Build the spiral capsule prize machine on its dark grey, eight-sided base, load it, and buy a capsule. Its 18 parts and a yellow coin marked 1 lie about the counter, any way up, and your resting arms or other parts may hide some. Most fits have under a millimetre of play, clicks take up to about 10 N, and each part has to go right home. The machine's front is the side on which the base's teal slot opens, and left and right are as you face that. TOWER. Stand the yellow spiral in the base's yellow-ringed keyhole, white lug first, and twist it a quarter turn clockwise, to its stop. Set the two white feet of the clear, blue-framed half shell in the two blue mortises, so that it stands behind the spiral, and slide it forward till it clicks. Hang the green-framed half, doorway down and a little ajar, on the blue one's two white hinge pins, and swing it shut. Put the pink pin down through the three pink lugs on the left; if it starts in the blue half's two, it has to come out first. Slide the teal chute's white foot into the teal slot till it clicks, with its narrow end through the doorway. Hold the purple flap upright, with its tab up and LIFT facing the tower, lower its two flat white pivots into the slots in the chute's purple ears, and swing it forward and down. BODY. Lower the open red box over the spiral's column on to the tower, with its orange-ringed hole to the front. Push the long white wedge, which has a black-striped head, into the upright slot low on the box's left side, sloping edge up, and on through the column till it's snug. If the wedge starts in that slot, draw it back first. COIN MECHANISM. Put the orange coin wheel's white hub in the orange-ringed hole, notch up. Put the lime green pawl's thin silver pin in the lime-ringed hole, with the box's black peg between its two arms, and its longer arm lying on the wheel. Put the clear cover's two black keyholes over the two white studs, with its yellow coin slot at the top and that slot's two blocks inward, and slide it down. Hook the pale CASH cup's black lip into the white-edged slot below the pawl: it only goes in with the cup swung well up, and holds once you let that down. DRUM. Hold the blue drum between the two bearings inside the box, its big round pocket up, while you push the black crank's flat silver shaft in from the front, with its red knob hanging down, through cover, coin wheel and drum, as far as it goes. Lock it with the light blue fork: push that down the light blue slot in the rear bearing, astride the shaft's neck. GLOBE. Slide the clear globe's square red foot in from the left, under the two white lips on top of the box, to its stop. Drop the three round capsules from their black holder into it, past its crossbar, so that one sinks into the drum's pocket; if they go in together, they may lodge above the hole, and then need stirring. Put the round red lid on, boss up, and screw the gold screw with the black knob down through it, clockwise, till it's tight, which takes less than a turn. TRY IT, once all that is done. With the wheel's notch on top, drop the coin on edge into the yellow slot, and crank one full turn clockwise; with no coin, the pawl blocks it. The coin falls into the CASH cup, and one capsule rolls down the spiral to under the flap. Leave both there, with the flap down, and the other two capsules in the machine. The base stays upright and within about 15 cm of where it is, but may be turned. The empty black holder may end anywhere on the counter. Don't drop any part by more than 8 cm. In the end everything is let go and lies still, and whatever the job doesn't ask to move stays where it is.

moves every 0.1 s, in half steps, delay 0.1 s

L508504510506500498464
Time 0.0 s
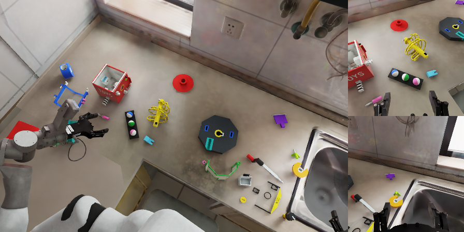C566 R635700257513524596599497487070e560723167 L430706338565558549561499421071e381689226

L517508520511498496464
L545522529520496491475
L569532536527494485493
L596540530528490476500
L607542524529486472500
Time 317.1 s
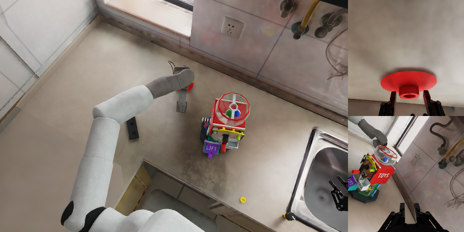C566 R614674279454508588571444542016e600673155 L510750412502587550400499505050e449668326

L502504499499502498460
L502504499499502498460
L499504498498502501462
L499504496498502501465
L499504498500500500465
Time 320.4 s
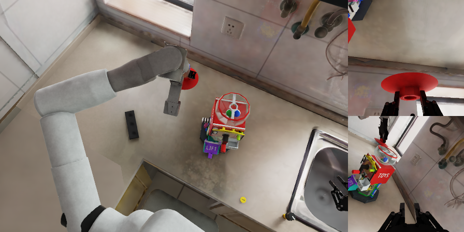C566 R614674279454508588571444542016e600673155 L509682375513588546403500526036e424633319

L547412419506516500490
L560422421506516500490
L570430424504516499490e543434463
L586446430504516499490
L598456439504518499490
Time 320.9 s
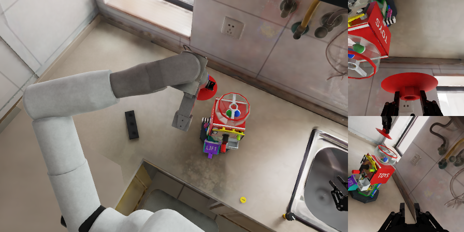C566 R614674279454508588571444542016e600673155 L526663353520587546409499541036e434617311

L608484444502518499490
L613504453502518499490
L589536469500514500490
L566552483499510498490e547496491
L534546493e525488486
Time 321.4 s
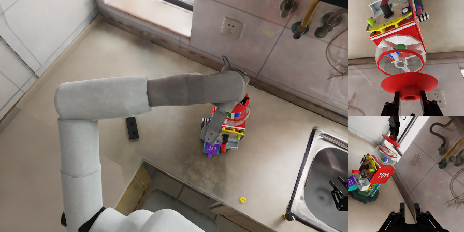C566 R614674279454508588571444542016e600673155 L548666343526587543415500552036e449613309

L511528501503502501490
L503508503
hold
hold
L502496499
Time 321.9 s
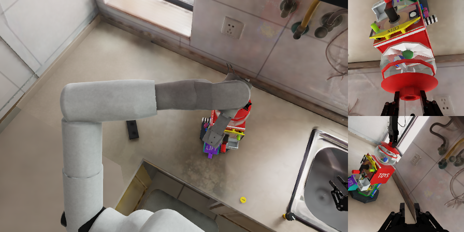C566 R614674279454508588571444542016e600673155 L551672343526587543416499554036e452613308

L502496499
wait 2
L502506499502502499490
L500514500
L497520499500504500490
L496520501e494488489
L498514501e498486486
L497502503
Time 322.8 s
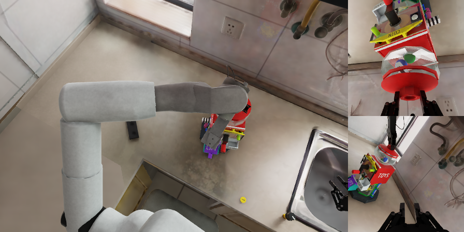C566 R614674279454508588571444542016e600673155 L551675342528586542417500556036e451612307

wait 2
L498502501
L498504501
L498506501
L498508501
L498508501e499490492
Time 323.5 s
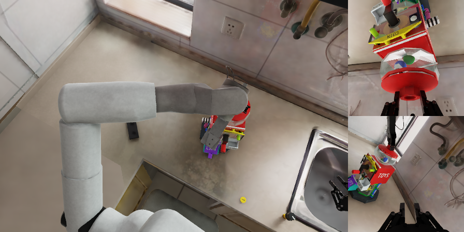C566 R614674279454508588571444542016e600673155 L551676342528586543417499556036e451611306

L498510501e499490490
L498504501
hold
hold
hold
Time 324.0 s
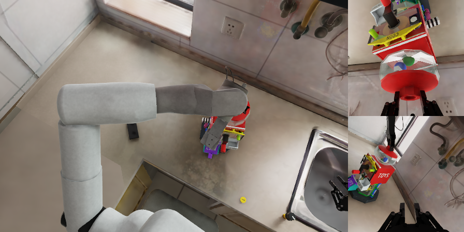C566 R614674279454508588571444542016e600673155 L551677343528586543417500556036e451610305

hold
L498502501500502500514
L498502501500502500512
L498502501500500500510
hold
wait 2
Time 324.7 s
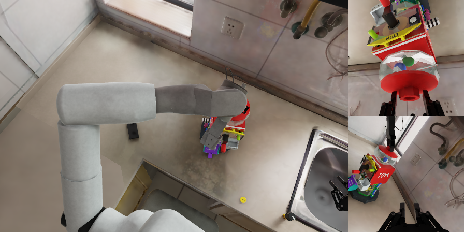C566 R614674279454508588571444542016e599673155 L551677343528586543417500556047e451610305

hold
R506500494495500504524 L499494498
R513500487488500508524 L496488495
R522524465479498513516 L494474487
R528548444473498515500 L492462482
R531572435473500519500 L484446476496498495500
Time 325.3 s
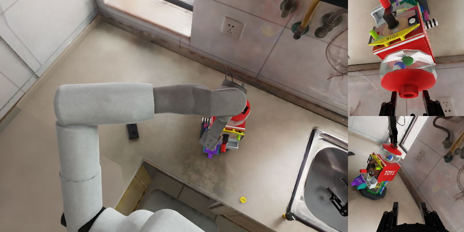C566 R617679273451517585574457551040e599672154 L549673341528586542417499556047e447609305

R524580433477498520500 L476438472493496492500
R517594436479498519500e494478487 L443454485479490480500e412494495
R512598439480500517500e497470490 L413478497462484468500e366522514
R504608442480500517500 L391510521457478464500
R500606443484500516500 L391532527457478464500
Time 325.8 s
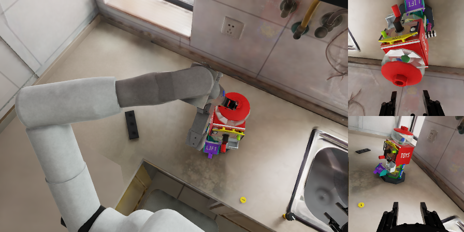C566 R621700257447522581579477558040e598669152 L533666338542587526415528543047e426614304

R496610449484502516500 L392548529455478466500
R493608454486502515500 L394552530455480466500e366624508
R487610460488504514500e526468529 L397556532457480466500e380634495
R484614463487504513500e535468541 L397556534457480466500
R474606477485502511500 L399554533457480466500
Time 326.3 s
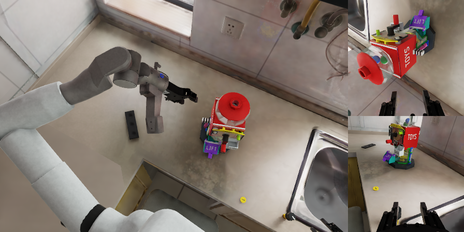C566 R619726247446522581582491557040e601666156 L507678346565576503424564512047e395639304

R470588493486502509500 L397554538457480466500
R475552506493502504500 L395554541457478466500
R480532509495500504500 L395554541457478466500
R487514506e509494516 L395554539455478466500
R492506502 L395554539453476467500
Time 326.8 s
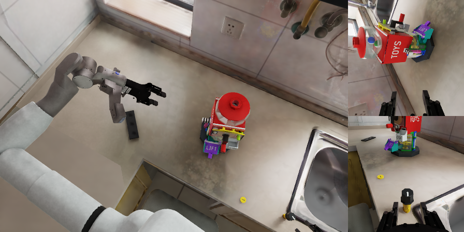C566 R615738247447525581583498555040e605664162 L484689353584554491445581477047e381657295

R497504499 L412546533462478473500
L428538526467482477500
L459522516478490484500
L478518509485492492500
L494506502492496496500
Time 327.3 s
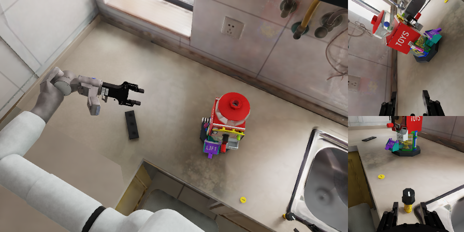C566 R614738247446525580583499556040e606664163 L468697359595531492469579447047e379662291

L498504501
hold
hold
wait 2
R490504516
R480510530500496500500
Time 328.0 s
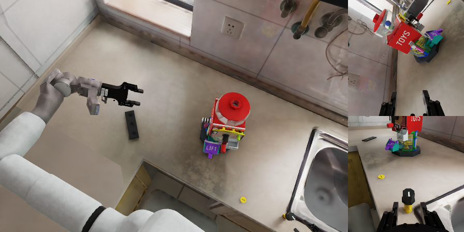C566 R614739248447526581583499555040e607664164 L467697359595531492470578445047e378662291

R473510534500494500500
R474512530
R476510525
R476510525
R485506513
